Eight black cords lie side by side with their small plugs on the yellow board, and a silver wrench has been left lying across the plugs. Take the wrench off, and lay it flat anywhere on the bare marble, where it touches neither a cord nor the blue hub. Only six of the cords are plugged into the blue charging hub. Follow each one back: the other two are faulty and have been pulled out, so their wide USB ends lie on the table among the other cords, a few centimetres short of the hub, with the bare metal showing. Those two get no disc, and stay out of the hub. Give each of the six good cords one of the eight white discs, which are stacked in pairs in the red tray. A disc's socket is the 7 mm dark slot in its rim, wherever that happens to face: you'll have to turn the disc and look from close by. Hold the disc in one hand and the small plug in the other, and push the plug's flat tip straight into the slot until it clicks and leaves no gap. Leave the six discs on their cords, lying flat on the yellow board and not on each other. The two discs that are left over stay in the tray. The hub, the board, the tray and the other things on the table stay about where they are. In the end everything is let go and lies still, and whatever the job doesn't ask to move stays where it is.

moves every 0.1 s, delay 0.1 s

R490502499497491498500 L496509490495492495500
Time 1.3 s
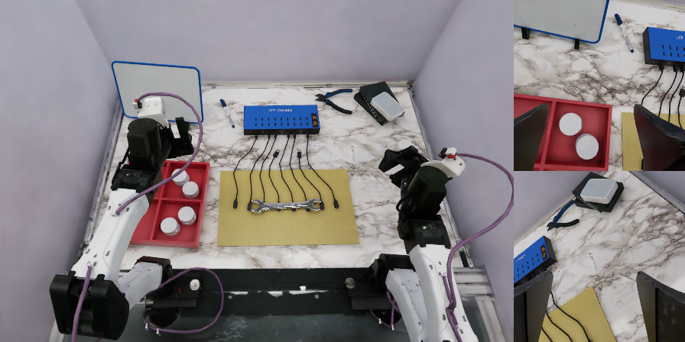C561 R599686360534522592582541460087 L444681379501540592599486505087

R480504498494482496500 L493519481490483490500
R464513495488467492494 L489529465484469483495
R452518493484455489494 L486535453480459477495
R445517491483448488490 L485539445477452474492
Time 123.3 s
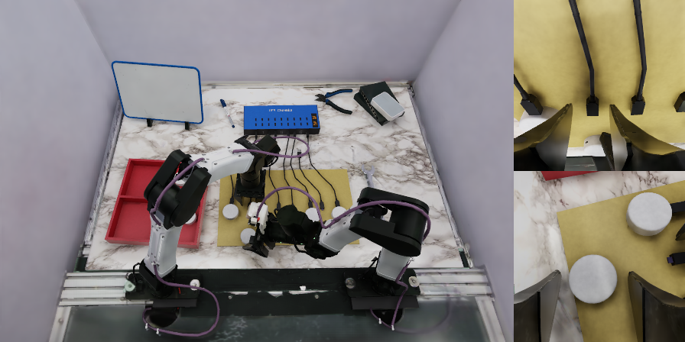C561 R494735324412541522525501597070 L495738353499600505599502489037

hold
hold
hold
R500500501500500500467 L499500500500500500463
R500499501500500500467 L499499500500500500463
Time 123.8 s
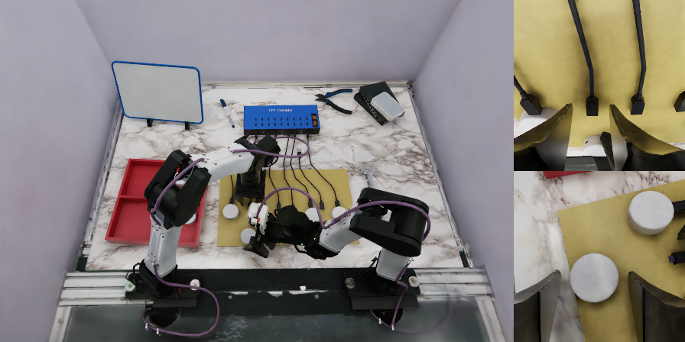C561 R494735324412542522524501597065 L496738353499600505599502489030

R500500501500500500476 L499500500500500500476
R500500501500500500489 L500499500500500500489
R500500501500500500489 L500499500500500500489
R500500501500500500489 L500499500500499500489
R502496506500509500490 L501495503501499499490
R503492510500517500490 L502491505502499499490
R504486516500531500490 L502485509504499498490
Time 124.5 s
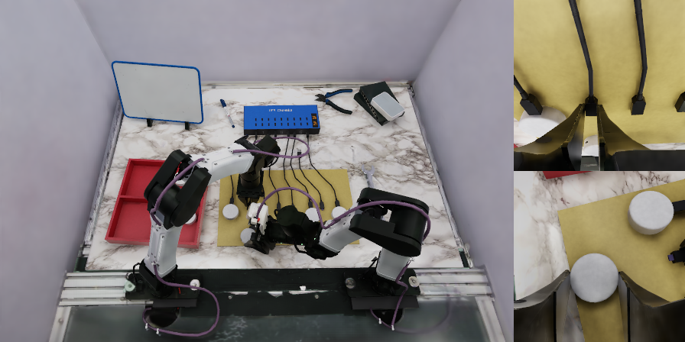C561 R494735324412542523526501597048 L495738352499600505599502489011

R506481521500542501490 L503480513506499498490
R509486527501549500490 L502484517506499499490
R511493532501554500490 L502488520505498499490
R510494536502555500490 L502492519505498499490
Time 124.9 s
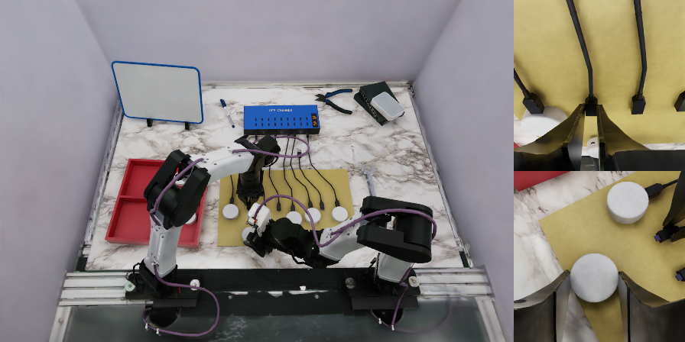C561 R495733326424544548553499585048 L495737353498600506599502489011

R512497535502555500490 L501497516503499499490
R508498533502548500490 L499501509
R503496532502542501490 L500502504501500501490
R500497531502528501490 L500502504
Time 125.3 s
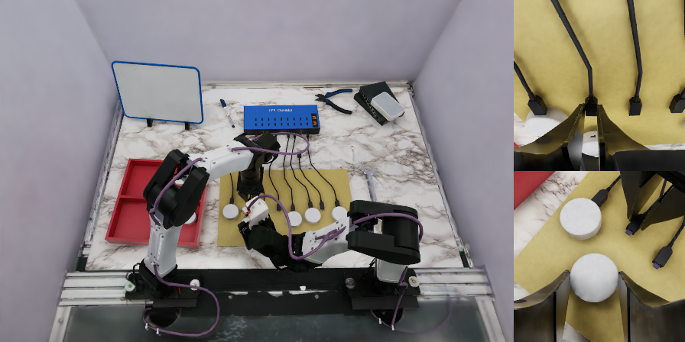C561 R494733333451543576584499555048 L496736355499600508599502490011

R498498529502517501490 L500502504
R504503522502510499490 L500502504
R507506518502508499490 L501502504
R504502511502506499490 L501502504
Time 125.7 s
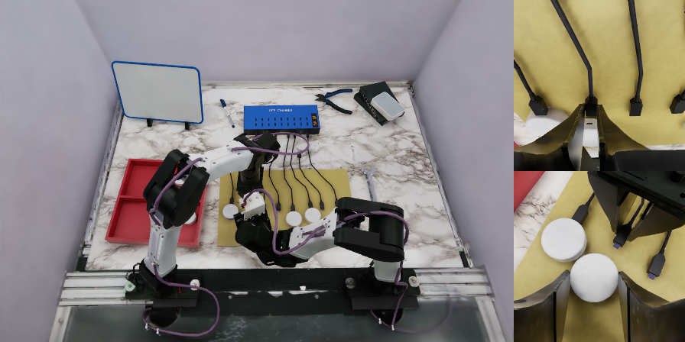C561 R493734339462543582591500542048 L495736355499600508599502490011

R502500507502505500490 L501502504
R503500506502504499490 L501502504
R503500506502504499490 L501502503
R503500506502504499490 L502501503
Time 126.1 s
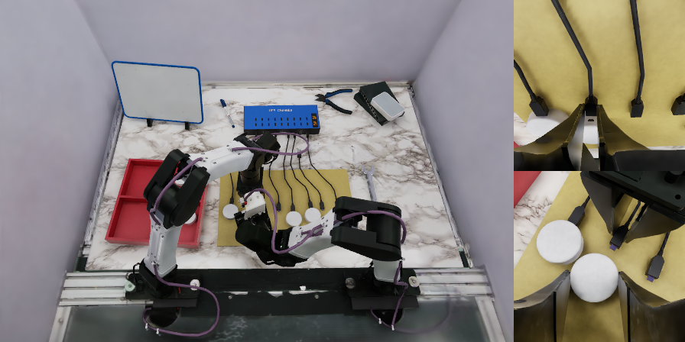C561 R493735340463543582591500541048 L495737355498600508599503490011

R503500506502504499490 L502499504
R503500506502504499490 L503498504
R503500505502504498490 L502498503
R503500505501503498490 L501499502
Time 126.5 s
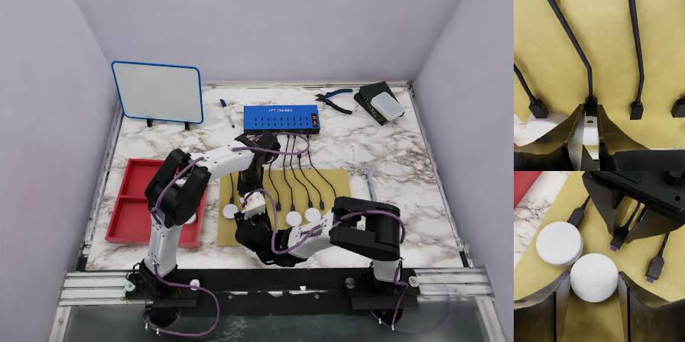C561 R493735340463542583592500540048 L495737356498600508599503490011

R503500504501503498490
R503500502
R502500501
hold
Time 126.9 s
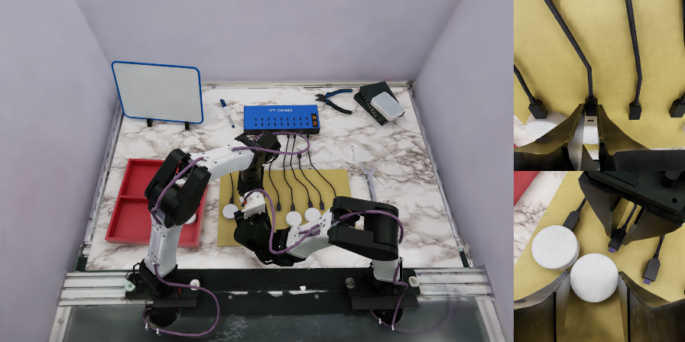C561 R493735341466541585593499538048 L496737356498600509599503490011

hold
hold
hold
L499500497498501500490
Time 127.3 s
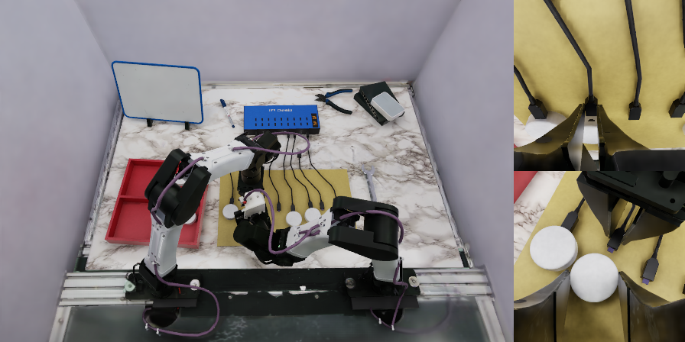C561 R494735341467541585593498537048 L496737356498600509599503490011

L498500494497501500490
L498500493496501500490
L498501492496501500490
L498500492496501500490
L498500493496501500490
L498501493496501500490
L498501493496501500490
L498500493496500500490
L498501493497500501490
L498501494
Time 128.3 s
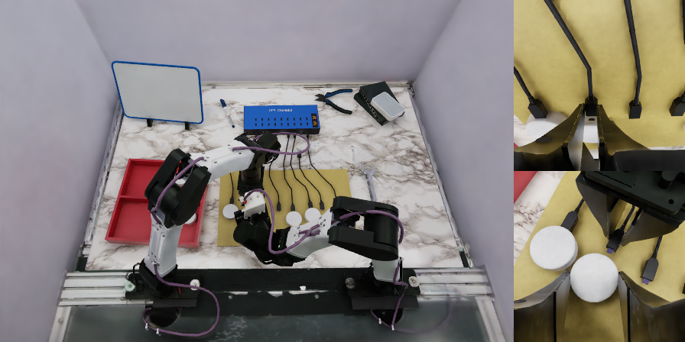C561 R494735341467541585593498537048 L496737356498600508599503489011

L498501496
L499500497
hold
hold
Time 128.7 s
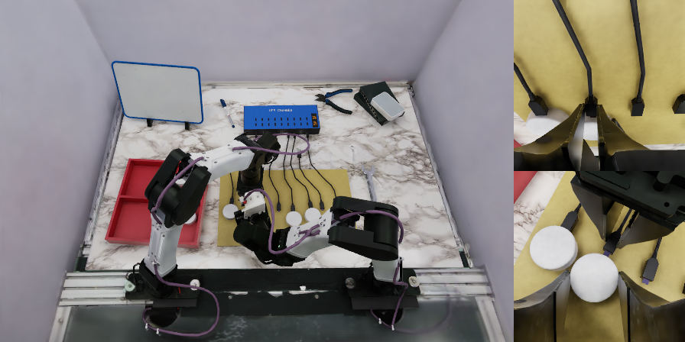C561 R494735341467541585593498537048 L495737355498600506599503489011

hold
L501501499499500499490
L503500498
L502500498
L501500497
R502503499499499499490 L499500493497500500490
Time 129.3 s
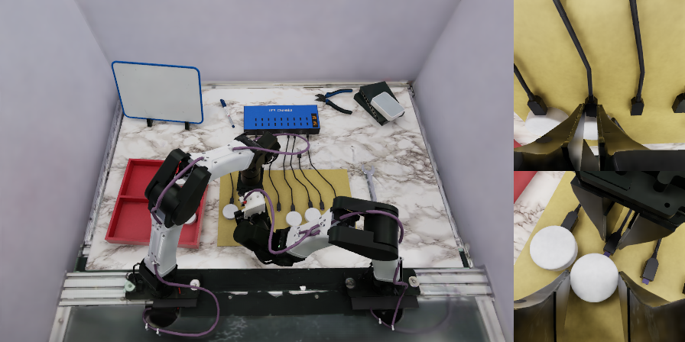C561 R494735341467541585593498537048 L495737355498600505599502489011

R504506498499499497490 L497499488494500501490
R506504502500501497490 L494498478490500502490
R508502506501502497490 L491497469486501503490
R510501508502504497490 L488497462483501504490
R512499511503505498490 L485497456480501506490
R513499513503506498490 L483497454479501506490
R514498514503507498490 L482497451478501507490
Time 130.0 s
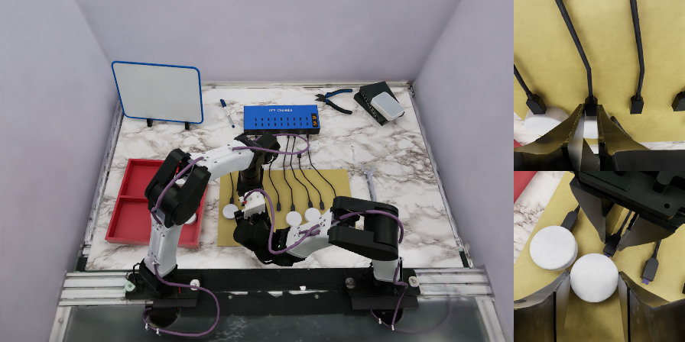C561 R494735341467541585593498537048 L495737354499600504599502489011

R514498514503507498490 L482497451478501507490
R514499514503507497490 L483496455480501507490
R511500510502505498490 L487498465484500505490
R509501508501504498490 L489499472488500504490
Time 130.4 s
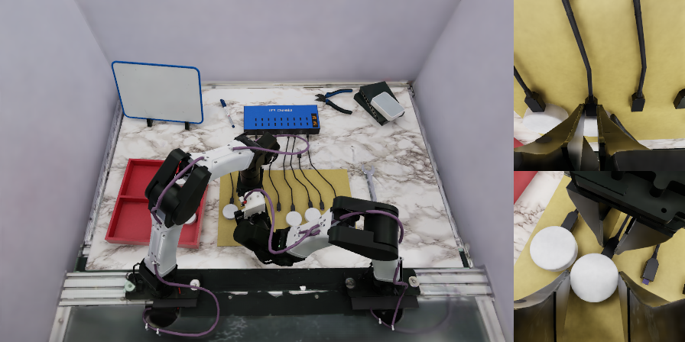C561 R494735341467541585593498537048 L495737353499600503599502489012

R508502506501503498490 L491500478490500503490
R507503504500502498490 L493500483492500503490
R506503504 L494501486494500502490
R505503503500501498490 L495501489496500502490
R504502502 L496500492498500501490
R503502501500500499490 L497500495499500501490
R502501500 L498500498501500500490
R501501500500500500490 L499500501503500500490
R500500499 L500500502504500500490
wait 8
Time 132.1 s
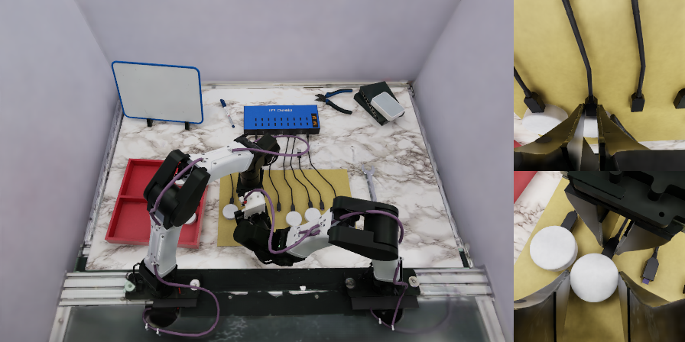C561 R494735341467541585593498537048 L495737353499600505599502488012

hold
hold
R501500501500499500514 L499500500500499500514
R501500501500499500510 L499500500500499500513
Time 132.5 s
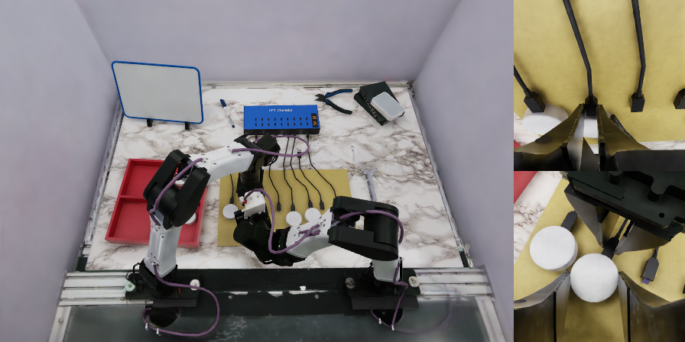C561 R494735341467541585593498537049 L495737353499600505599502488012

R500500500500500500508 L499500500500500500512
L502497502
L503497503
R498498500 L503496503
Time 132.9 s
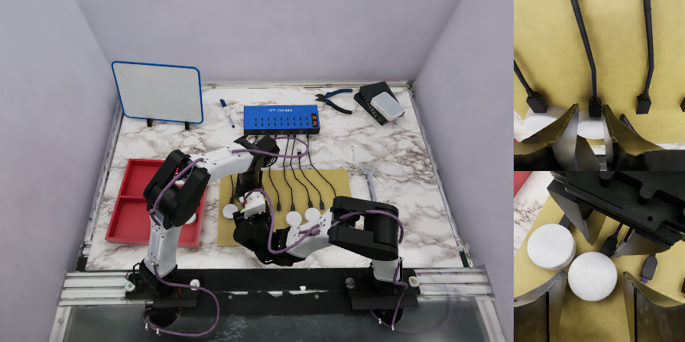C561 R494735341467542585593497537058 L494738352497600505599504489024

R498498500 L503497502
R498485499501500502500 L505483507501500497500
R498471498501501504500 L507470513502500496500
R499462495501501504500 L506463516502503496500
R500455493501501505500 L502461516501507497500
R525465487501501504500 L482458516502525499500
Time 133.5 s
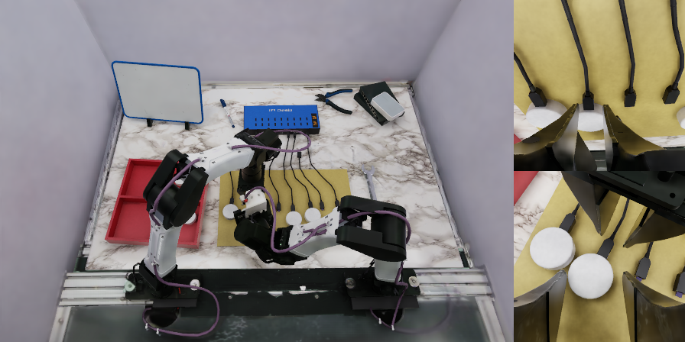C561 R495730341467542585593498537058 L497732356500600508599501489024

R552480481 L466455517504542500500
R580496479499501499508 L449459518506557500500
R595507479499501495508 L440464519507566500500
R593509480499501494511 L435476520508571500513
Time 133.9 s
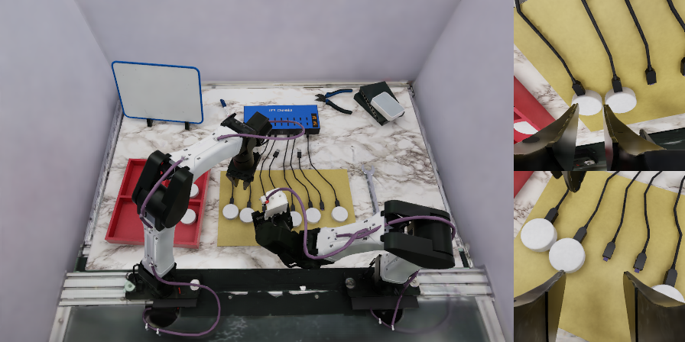C561 R510724336466541585593499538062 L488720362504599512591502458024

R592510481499501494506 L432492517507573502513
R579509484499501495507 L431503516506574502520
R569510486499501495500 L432506518506575500511
R546508490499501497500 L434504522507572498517
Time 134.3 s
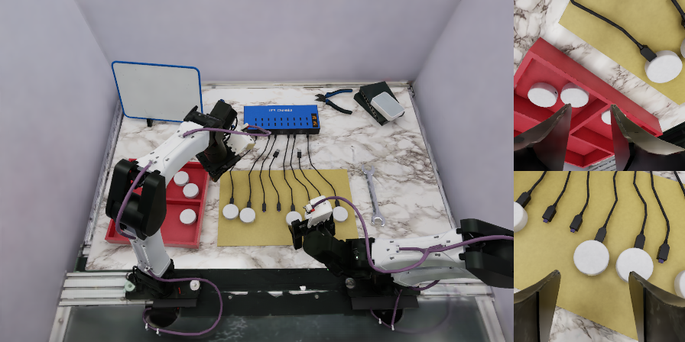C561 R536723331466540585593499538072 L467716367510599512554505416042

R531508493499501498500 L435502524508570497510
R518509496498501497500 L445512520506554497510
R512512497498501495500 L455523513503540497500
R508512497498501496500 L474527502499525497500
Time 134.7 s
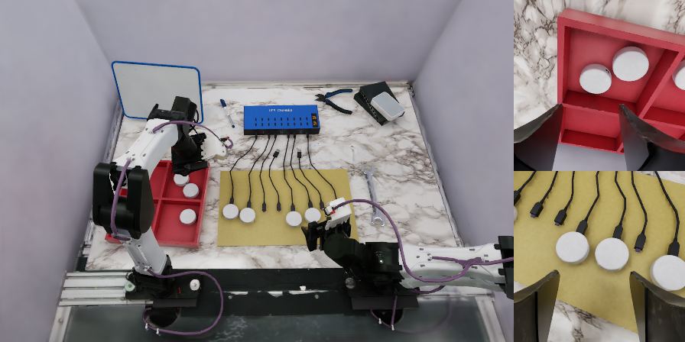C561 R544721329465538585593502537073 L446717374515598511509510401057

R506510498498501497500 L492526498498514496500
R505509498 L503521499497509496500
R504509498 L506517499497506496500
R504508498 L506514499497504496500
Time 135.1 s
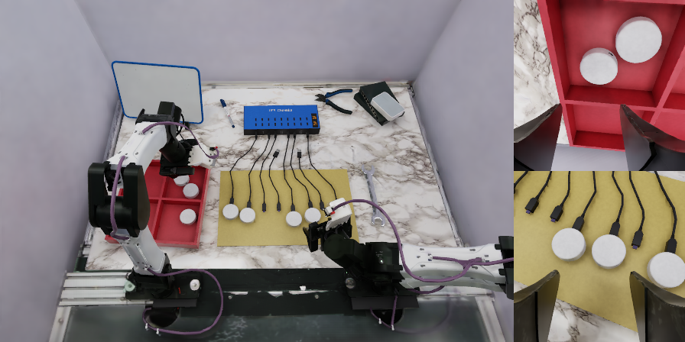C561 R545722329466540585593500537073 L440720374517598510496510401058

R503506499 L506513498497503496500
R502502499 L506512498497503496500
L506512497497503496500
L505511497497502497500
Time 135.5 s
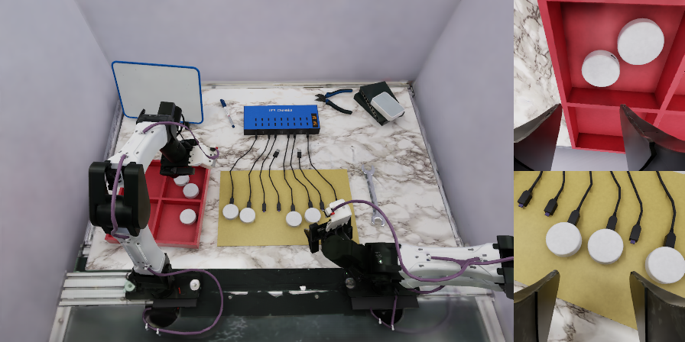C561 R546724329467542585593499536073 L440721374518598509494510401058

L503508497498502498500
R499498501 L502503499
hold
hold
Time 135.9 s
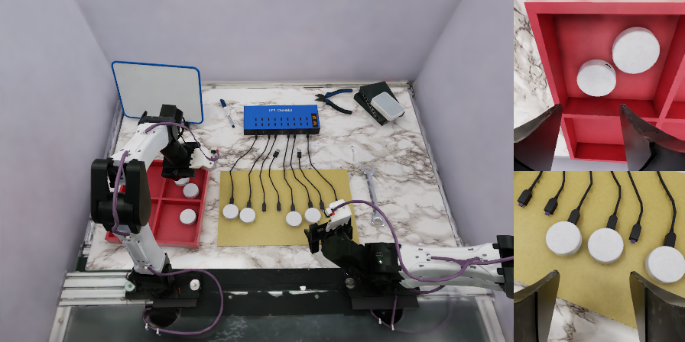C561 R546724329467542585593499536073 L441724373520598507492508401058

hold
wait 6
L498503499498499501500
L496507498497499502500
L497516499495499502500
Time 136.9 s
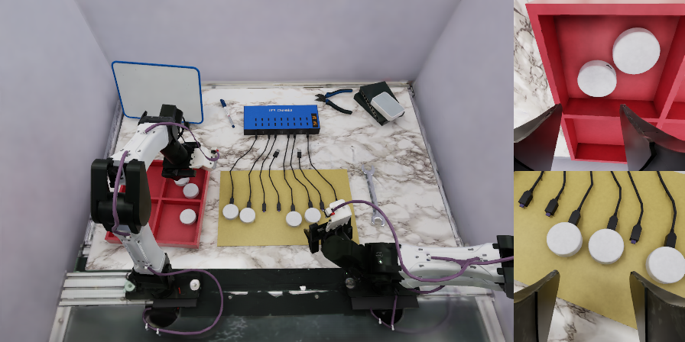C561 R545724329467541585593500536073 L442724373520598507492508401058

L497524500494499502500
L497529500493499502500
L497530501493499502500
L497522500495499502500
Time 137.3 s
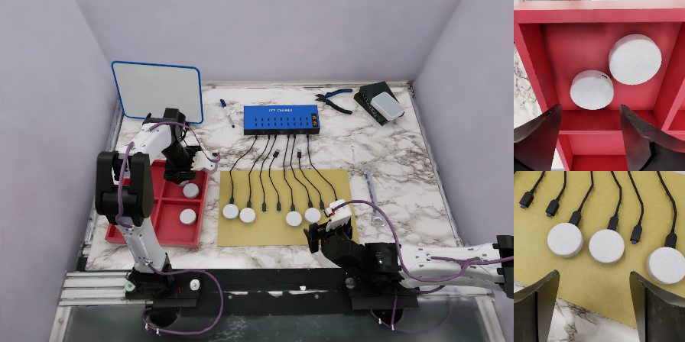C561 R545724329467541585593500536073 L441731373520598500492501400058

L497514500497499501500
L497505501
L497501501
L497501500
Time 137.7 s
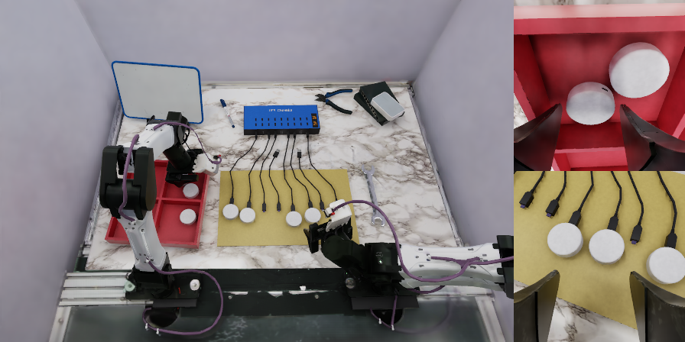C561 R545724329467541585593500536073 L441735373520598497492498400058

L497501499
L498501499
L498501499
L498501499
L498501499
L498501499
L498501499
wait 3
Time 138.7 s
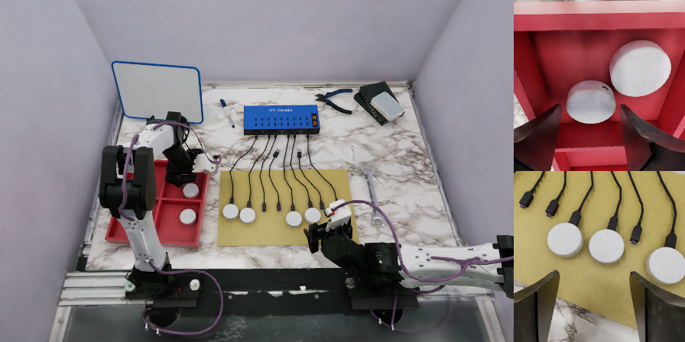C561 R545724329467541585593500536073 L441735373519598497492498400058

hold
hold
L500500499499500500478
L500500499500500500478
L500500500500500500483
